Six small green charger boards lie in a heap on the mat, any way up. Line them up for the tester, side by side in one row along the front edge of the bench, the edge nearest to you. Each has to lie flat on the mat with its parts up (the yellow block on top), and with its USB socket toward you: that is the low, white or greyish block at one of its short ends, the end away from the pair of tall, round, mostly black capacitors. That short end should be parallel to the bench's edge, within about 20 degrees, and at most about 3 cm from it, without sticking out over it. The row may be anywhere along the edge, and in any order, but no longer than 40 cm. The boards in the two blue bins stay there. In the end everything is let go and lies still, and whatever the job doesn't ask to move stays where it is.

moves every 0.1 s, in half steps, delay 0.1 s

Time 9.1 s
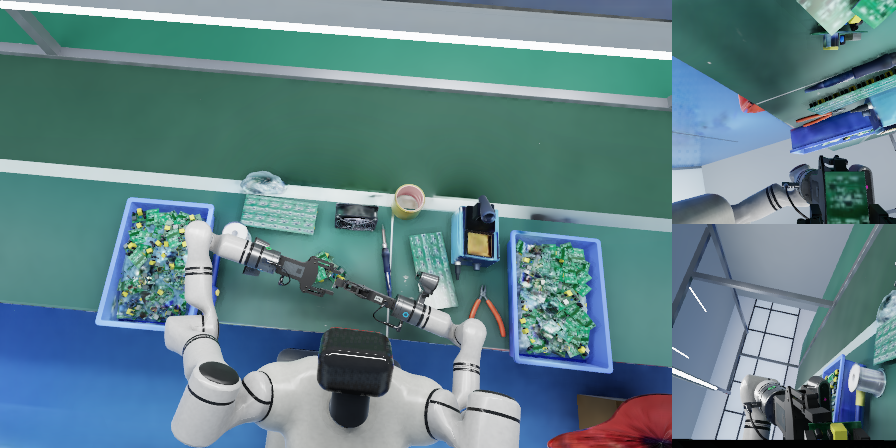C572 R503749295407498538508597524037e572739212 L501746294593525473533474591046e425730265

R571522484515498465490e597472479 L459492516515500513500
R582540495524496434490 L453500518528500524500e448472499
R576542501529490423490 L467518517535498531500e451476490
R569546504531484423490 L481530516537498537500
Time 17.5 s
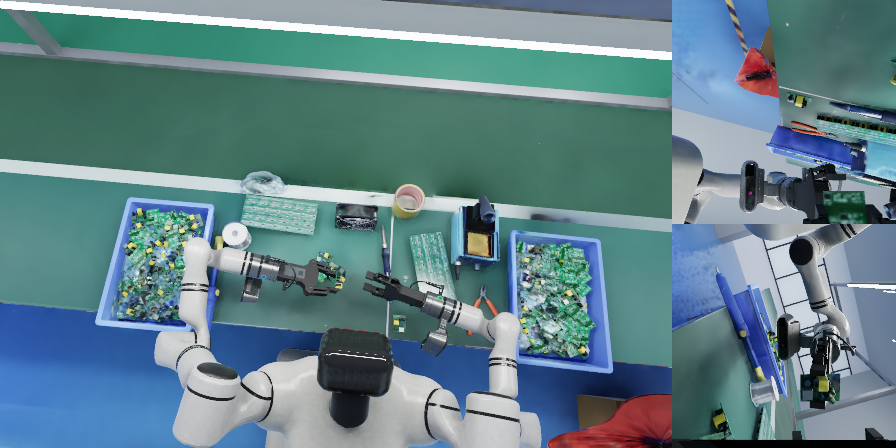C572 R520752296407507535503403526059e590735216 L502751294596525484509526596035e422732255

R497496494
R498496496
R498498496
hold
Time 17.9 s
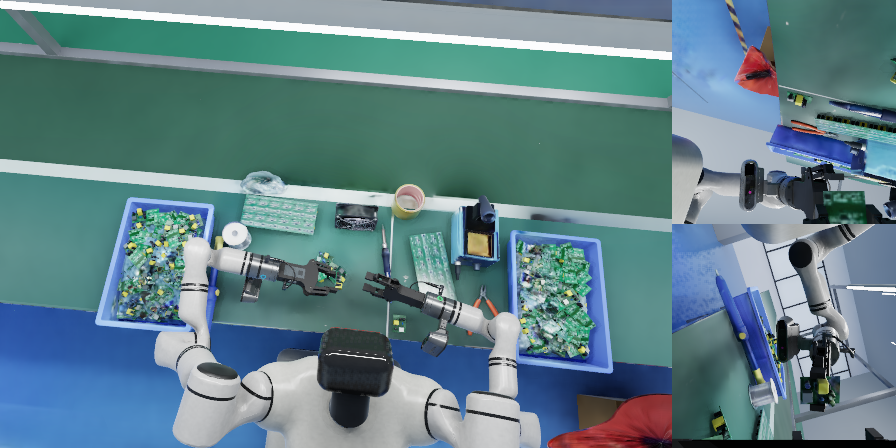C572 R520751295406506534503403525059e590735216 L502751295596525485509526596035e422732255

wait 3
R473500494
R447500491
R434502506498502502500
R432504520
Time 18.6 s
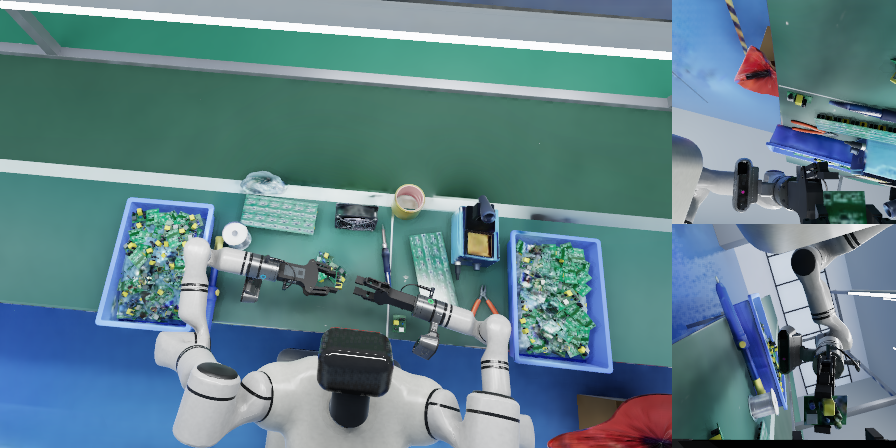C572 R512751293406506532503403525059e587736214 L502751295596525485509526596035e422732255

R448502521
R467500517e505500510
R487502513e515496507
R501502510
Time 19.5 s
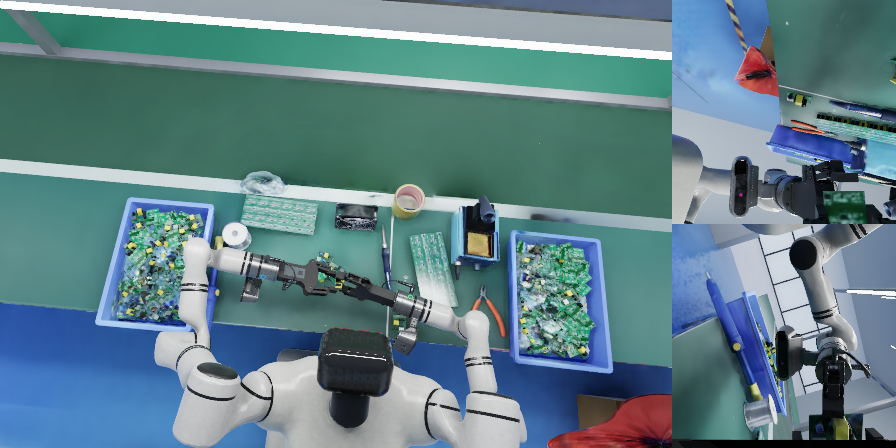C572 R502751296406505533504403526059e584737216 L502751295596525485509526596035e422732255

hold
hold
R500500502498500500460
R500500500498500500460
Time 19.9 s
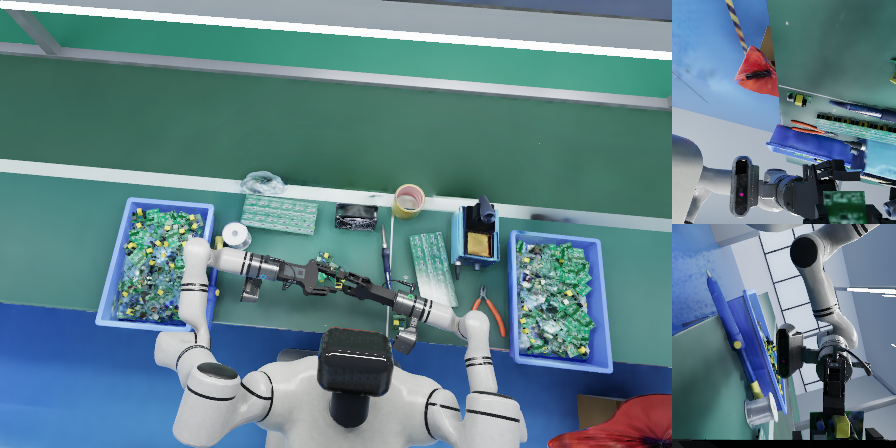C572 R502751296406505534504404526053e584737216 L502751295596525485509526596035e422732255

R502502500500500500460
R502504500500500500460
R502504500500500500460e510496499
R500504500500500498460e510496499
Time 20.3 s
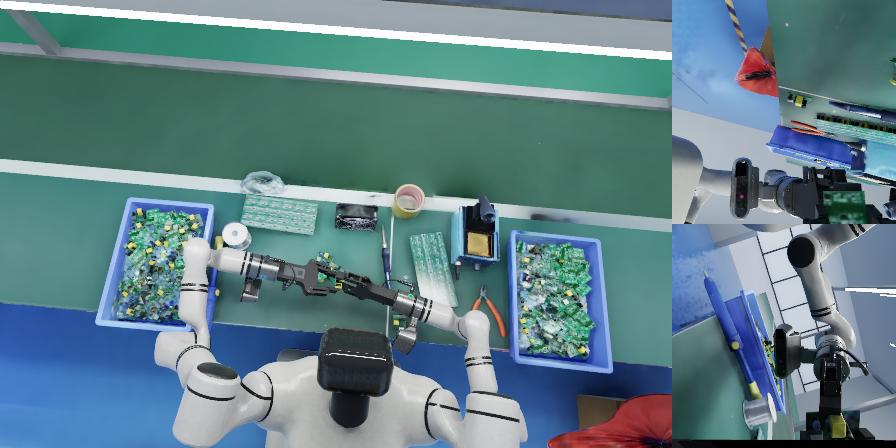C572 R502751296406505534504404526045e584737216 L502751295596525485509526596035e422732255

hold
hold
hold
hold
R504504498500500500514
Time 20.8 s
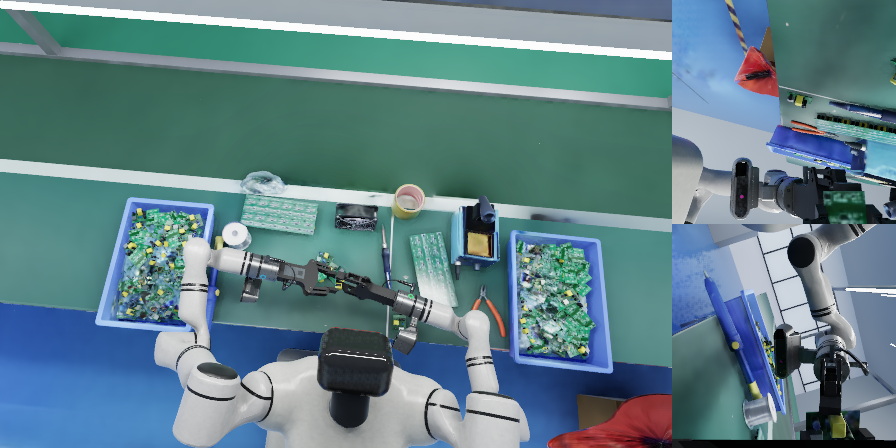C572 R502751296406505534504404526045e585737216 L502751294596525485509526596035e422732255

R508502497500500500508
R506502497500500500505
R500492496
R497492494
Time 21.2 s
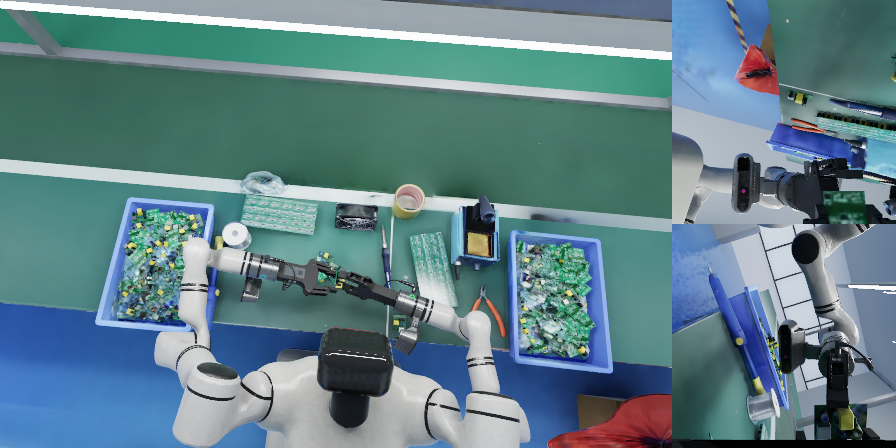C572 R504753297406506535503403526053e586737216 L502751295596524485509526596035e422732255

R497492494
R498492496
R498492496
R498494496
R498496496
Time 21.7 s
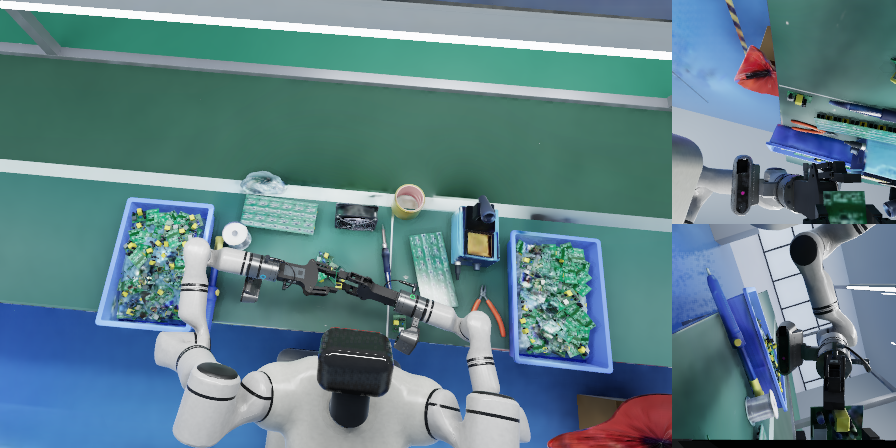C572 R504752297406506534504403526053e586737216 L502751295596525485509526596035e422732255

R498498496
hold
hold
R500500500500500500460
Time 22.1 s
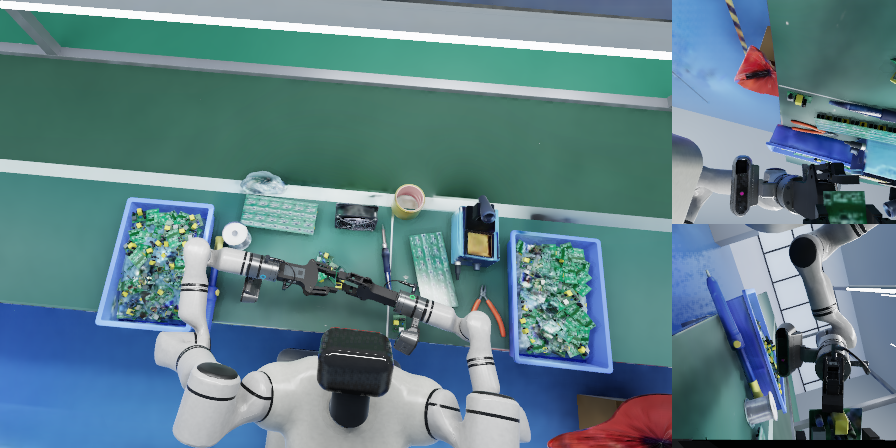C572 R503752296406505534504403526053e586737216 L502751295596525485509526596035e422732255

R500500500500500500460
R500500500500500500462
R500500500500500500464e510496499
R500500500500500500464e510496499
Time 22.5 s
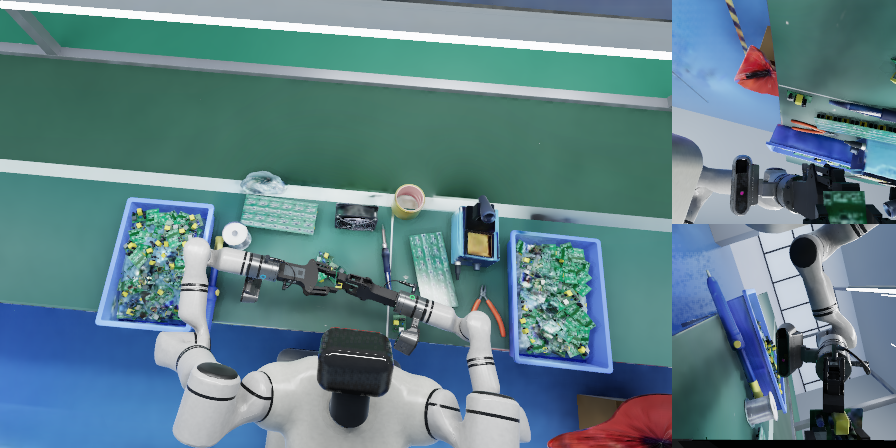C572 R503752296406505534504403526037e586737216 L502751294596525484509526596035e422732255

R500500502500500500464
hold
hold
L500500502500500500514
R502498502 L500500502500500500514
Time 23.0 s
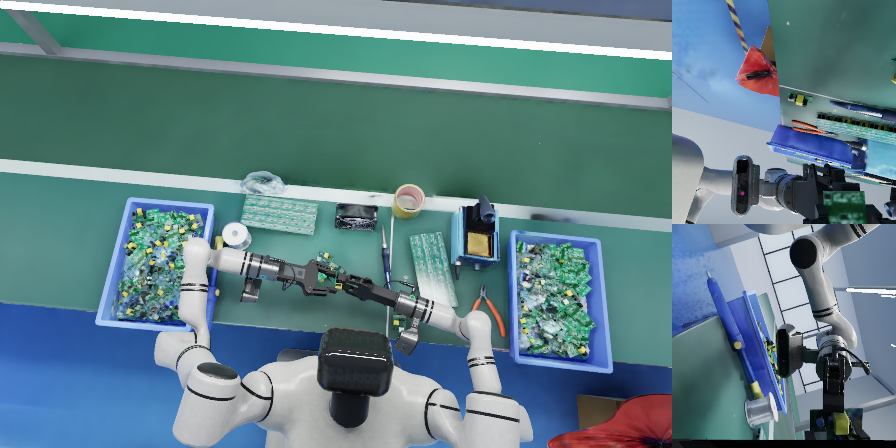C572 R503752296406505533504403526037e587736216 L502751294596525484509526596035e421732255

R530500493494502497490 L476494504506502503512
R557502487491502491490 L452490504514504505500
R568522496469508469490 L451494509547518510500
R560536503447512451490 L457504508574530517500
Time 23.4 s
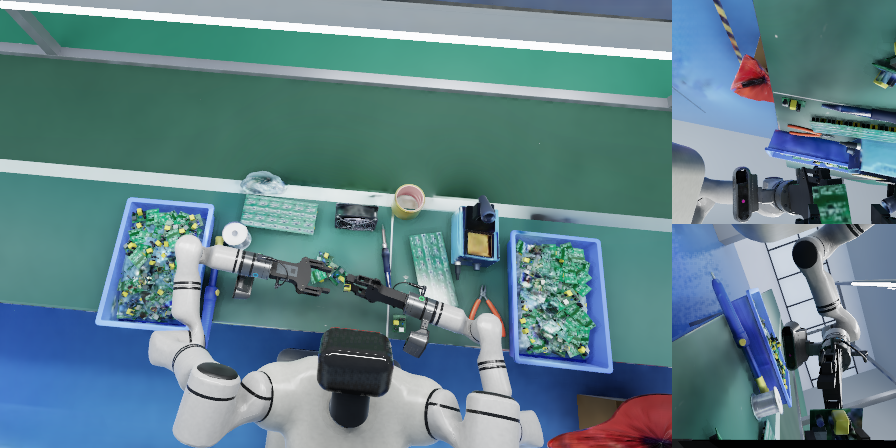C572 R510752294407514534499406535037e593733215 L497750296594529484512514598048e418730257

R557542513449518442490 L467508511582536521500
R551544513450520440490 L471516511580540521500
R545540508452526436490e556432633 L477518510576548519500
R547538506452530432490e516444675 L479520510572552522500
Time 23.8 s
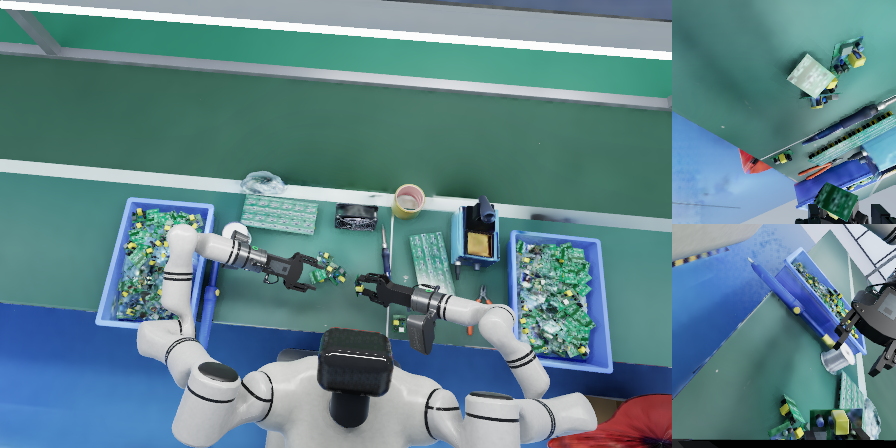C572 R519760295423556530478432570037e610719227 L490753298584551484540460582048e415725262

R551542491451538424490e473450707 L485520507570556522500
R555538489455544420490e422448724 L485522507568560520500
R552538473463548419490e371456715 L485522507562564520500
R544534456469544421490e335466674 L487522509558566521500
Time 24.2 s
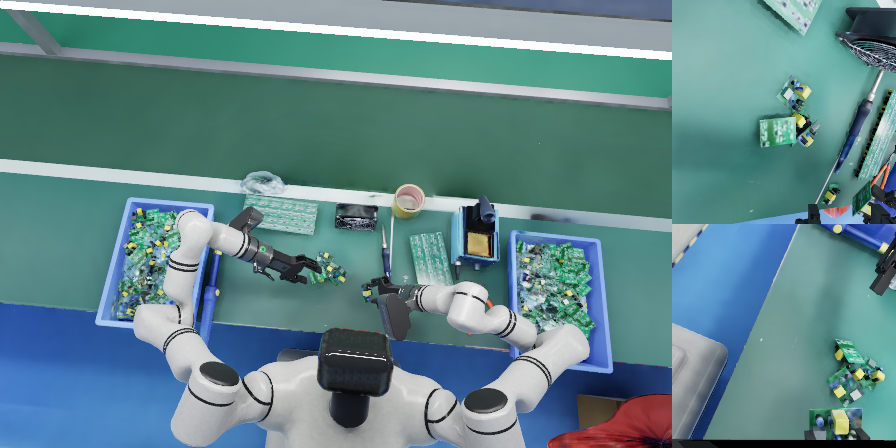C572 R527769290462591517479473594037e604712258 L487757300568572483573437528048e415719270

R532542437475538426490e318482619 L489522511554572519500
R519550422478534432490 L487522509550574522500
R508558435483526449490 L487522511546576522500
R500562454491516467490 L487522511542580520500
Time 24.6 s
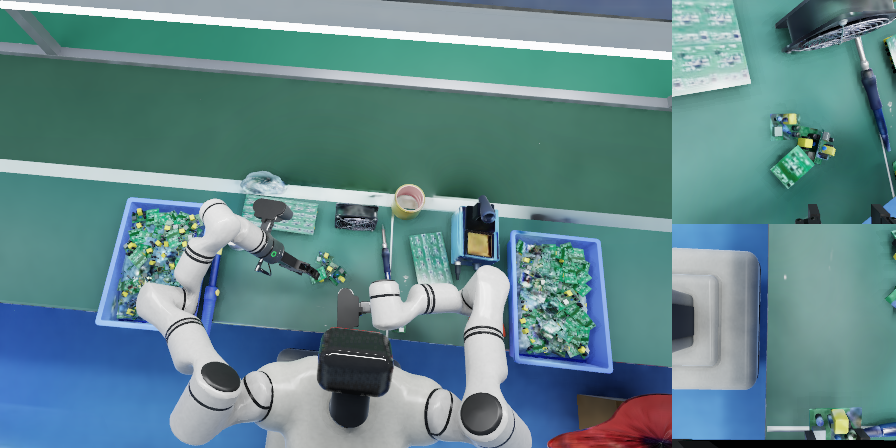C572 R534779277515599502504497600037e573709281 L484763302547587484578451460048e418714278

R500548478496508482490e460494506 L485524513536580521500
R495532490e489480513 L483528514532582523500
R494516503 L487524513522564518500
R498504502 L491518511511544513500
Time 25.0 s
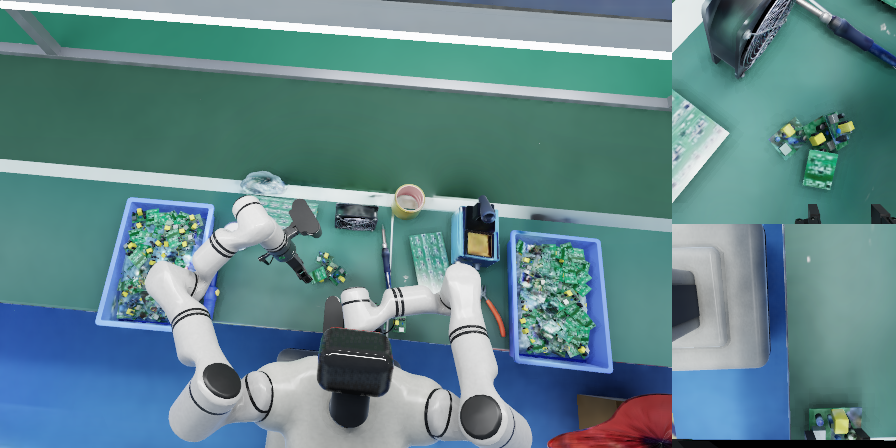C572 R534788273527596498509500600037e563709281 L481768305524596487543477413048e423708286

L494510505505520506500
Re503488506
Re501488506
hold
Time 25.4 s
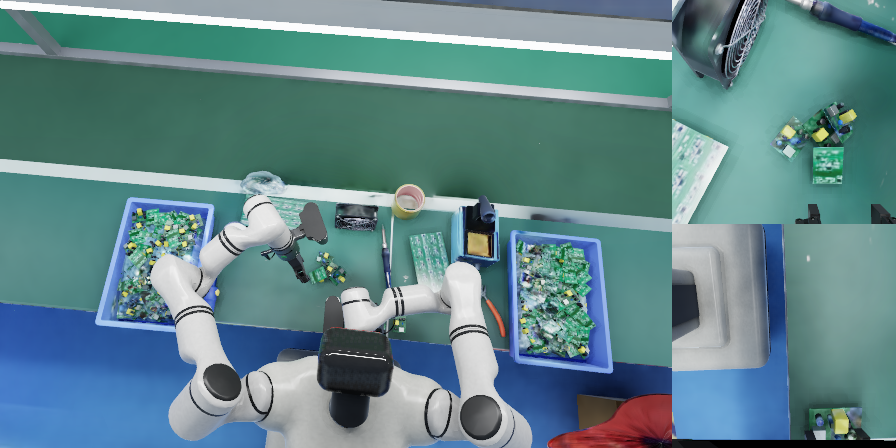C572 R534788273527596498509500600037e563708282 L480770306519597488531482407048e425707288

hold
hold
R498502500500500502514 L518516502498500504506
R500500500500500500509 L537530507497500506506
R496472500500500500507 L551552503496502504500
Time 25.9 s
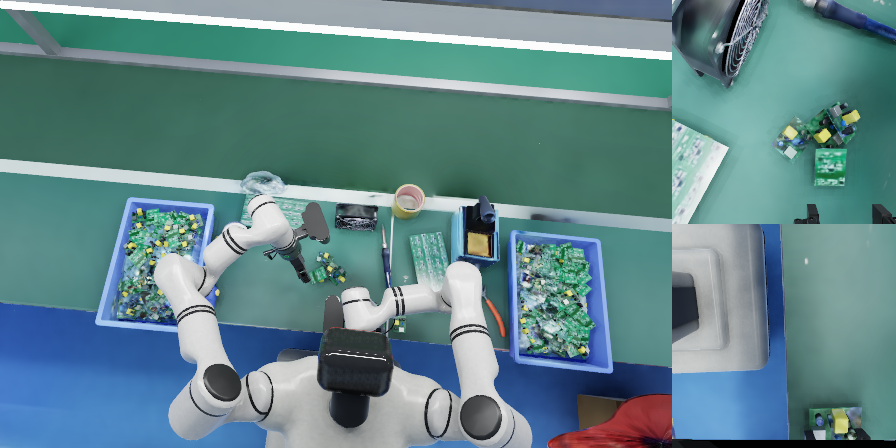C572 R534788273526596498509499600041e563707282 L482772307517598487533482407051e428707288

R490446501 L548570500497504506500
R500434504e488446523 L532558495
R506434503e492438525 L520536494
R501460506 L506528495
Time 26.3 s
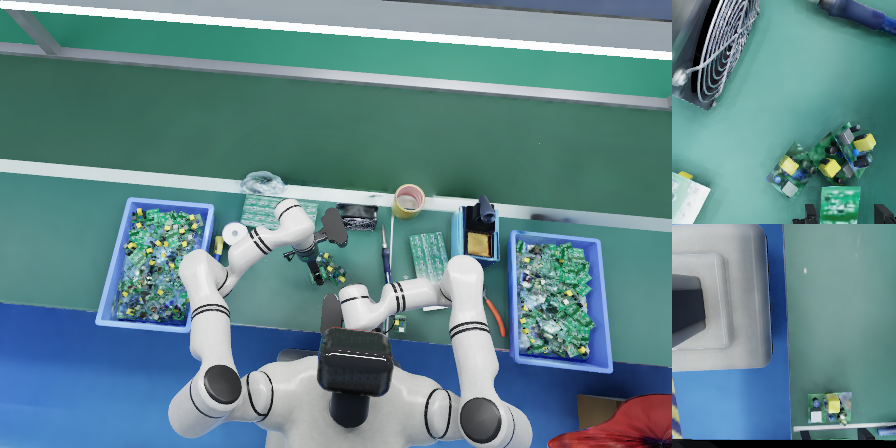C572 R533778272526597497510500600045e562702285 L490784307513598485532481407053e437711289

R502488504 L501526494
R506498501 L502516496
R506498501e500488504 L500506498
R506498501e500488504
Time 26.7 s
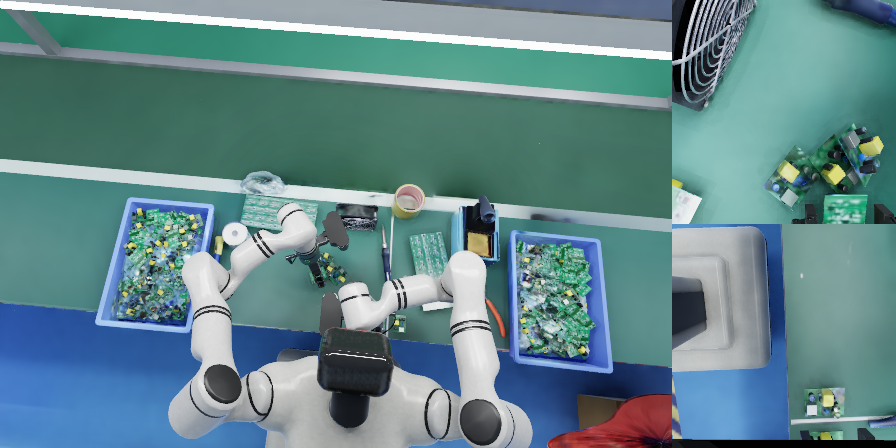C572 R532775273526597498509500600045e561698286 L490787306513598485532481407053e437712288

hold
hold
hold
L500502500500500500460
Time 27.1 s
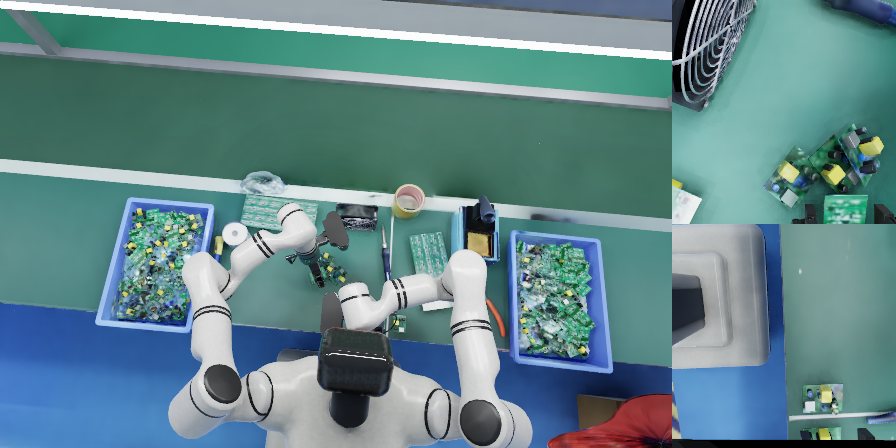C572 R533775273526596498509499600045e561697287 L490788306513598485532481407053e437712288

L500500500500500500460
L500500500500500500460
L500500500500500500466
L500500500500500500466
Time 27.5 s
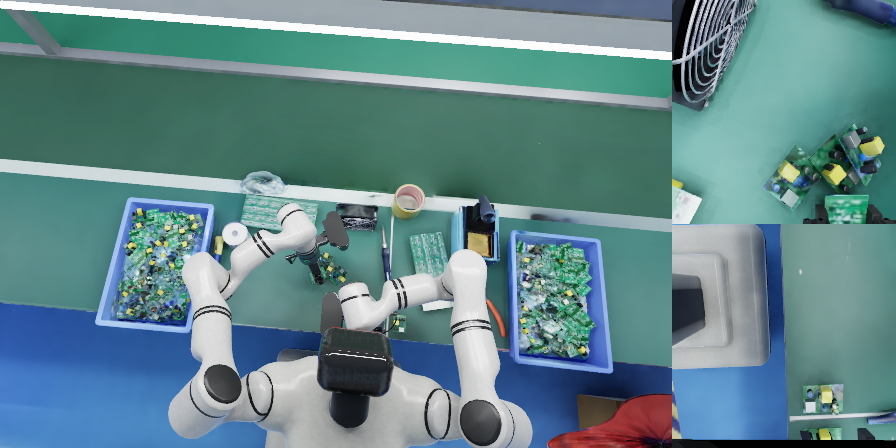C572 R533775273526596498509499600045e562696287 L490788306513598485532481407035e437712288

L500500500500500500466
R499488514499490516514 L500472500500500498490
R499478528499482532514 L500444500500500496490
R502472544503476552509 L508424497497498468490
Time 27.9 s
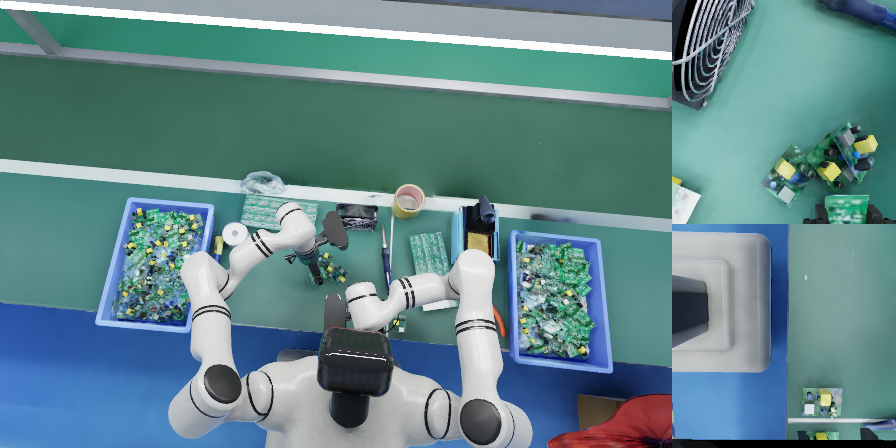C572 R532773274518598499502501600054e569696285 L490784306514598484531480407035e435712288

R502470548506468566500 L511418491491498441490
R512470547512470567500 L503434488488494435490
R512474541516472567500 L511442483488492433490
R511478535518474567500 L518446476488492431490
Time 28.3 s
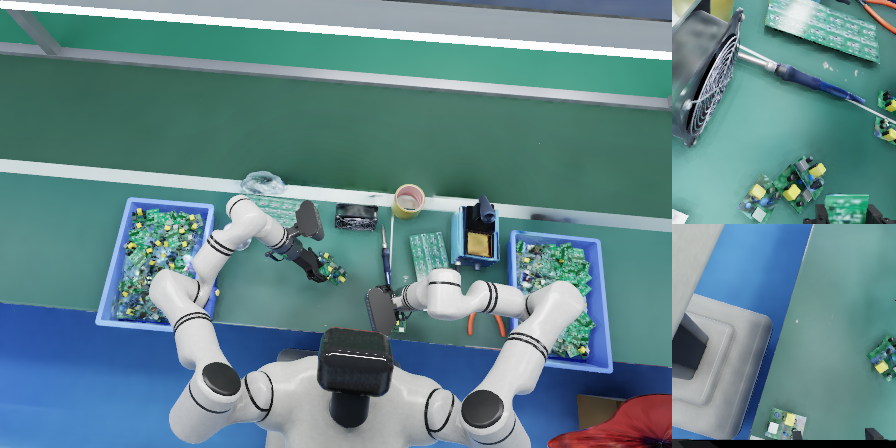C572 R530766283470595503474488596059e603698269 L494768304553582479520464409035e422715280

R511478533520476568500e567560331 L520450476488492431490
R507476532524478570500e519574360 L527446469488494431490
R499472532529478574500e485582397 L529442467488494431490
R489466535535482577500e454592434 L528448471491494445490e526544455
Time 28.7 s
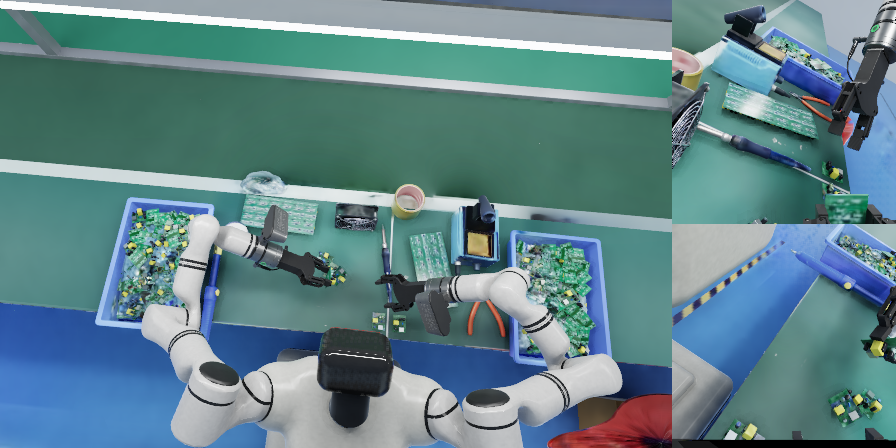C572 R531761291430571507465457583059e616709241 L498757299587544477501453412035e418724267

R483464530539482579500e434592480 L524456476493494463490e525534466
R462468520539484579500 L515472485496498480490
R445470515539488575500 L504490496497500494490
R434476506529490554500 L500496502
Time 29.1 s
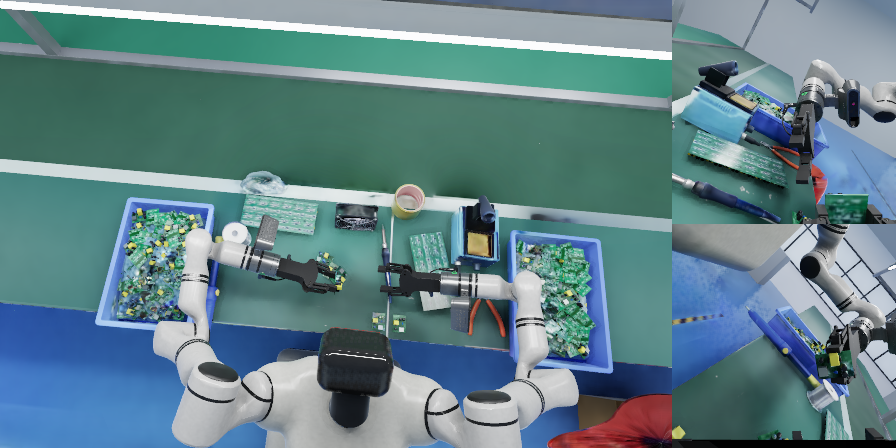C572 R528757298403522512489420559059e605725237 L502750295595523478493450414035e421730260

R432480498517494535500
R461486495508496517500
R487492491501496506500
R497494494
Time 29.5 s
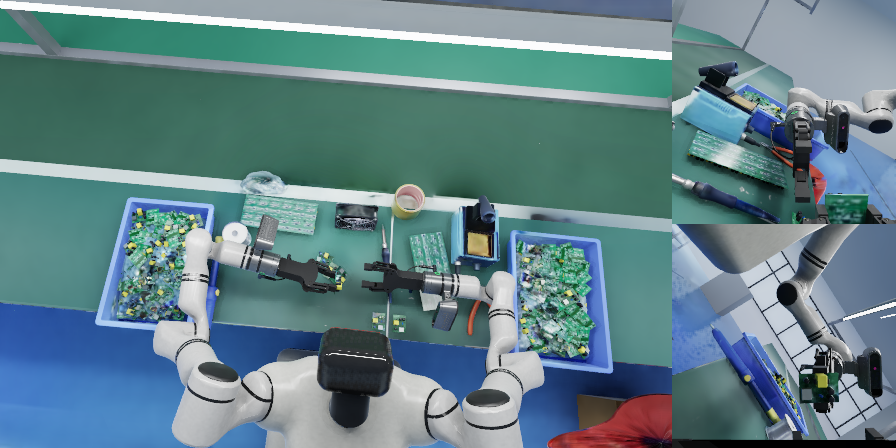C572 R519754300401501510504413550059e594731244 L502750295595523478492450414035e421730261

R499496494
R499496494
R499496494
R500496496
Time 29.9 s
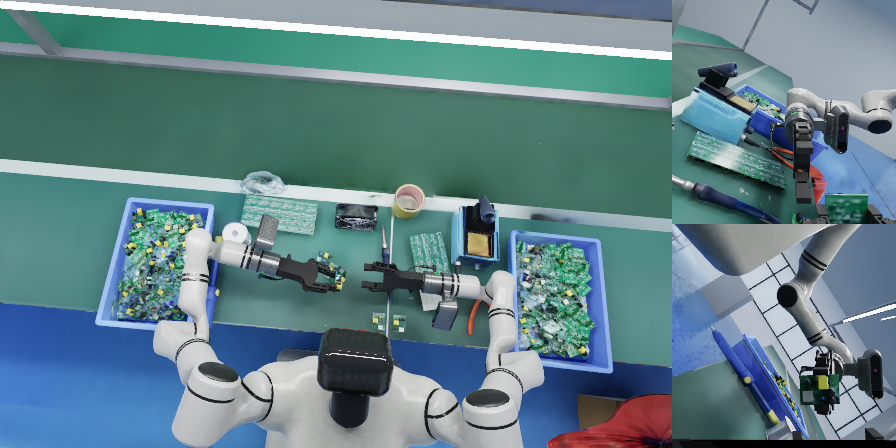C572 R519754299400501510504413550059e594731244 L502750295595522478492450414035e421730261

R498498496
hold
hold
hold
